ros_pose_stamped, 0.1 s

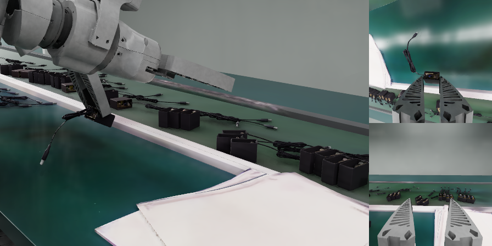R 342 -248 184, 93 3 -36, 3 -100 0, 119. L 316 23 89, 28 -23 -93, 11 97 -21, 51. Camera -120 -776 303, 61 74 -26, 77 -64 0
right_pose: {position: {x: 0.3420, y: -0.2475, z: 0.1839}, orientation: {x: -0.825, y: -0.010, z: -0.565, w: 0.009}}
right_gripper: {position: 0.1188}
left_pose: {position: {x: 0.3160, y: 0.0230, z: 0.0890}, orientation: {x: 0.040, y: 0.982, z: -0.112, w: 0.146}}
left_gripper: {position: 0.0507}

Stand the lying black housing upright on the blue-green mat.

left_pose: {position: {x: 0.3064, y: 0.0016, z: 0.0967}, orientation: {x: 0.022, y: 0.991, z: -0.115, w: 0.066}}
left_gripper: {position: 0.0361}
